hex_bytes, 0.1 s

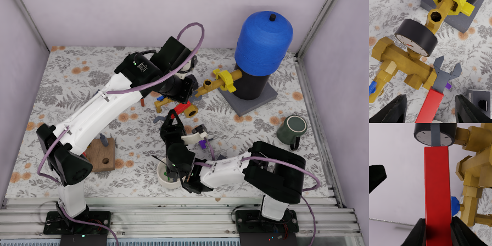R -5 736 443, -6 -2 100, 23 97 3, 18. L 24 661 486, 37 82 44, 86 -14 -48, 43. Camera 956, 3 87 49, 100 -4 0

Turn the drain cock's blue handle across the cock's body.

8648337C27F77D1786FFF7EB7D482984F8047B477D
